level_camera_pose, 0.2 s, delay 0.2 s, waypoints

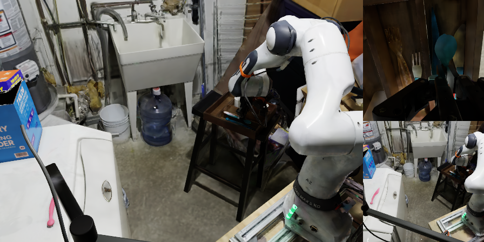R 316 918 1190, -5 100 8, -67 2 -74, 7. Camera 756, 0 62 78, 100 0 0
R579729548495600508433502426007

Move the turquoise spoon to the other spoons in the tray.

R589712558495600505432500427000
